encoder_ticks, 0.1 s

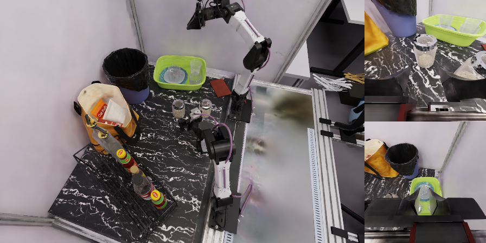R joints -41 89 105 -41 -49 -18, 378 -471 405, 95 18 -26, 18 -98 -1, 23. L joints -62 124 44 75 -21 -1, 290 -106 64, 75 -66 -6, -66 -75 -1, 85. Camera 142 451 972, 15 -49 -86, -96 -28 0
1585,3058,3244,1586,1495,1845,23,1345,3453,2550,2907,1812,2038,85

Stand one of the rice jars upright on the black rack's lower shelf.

1585,3058,3244,1587,1495,1845,24,1349,3465,2563,2902,1818,2039,86
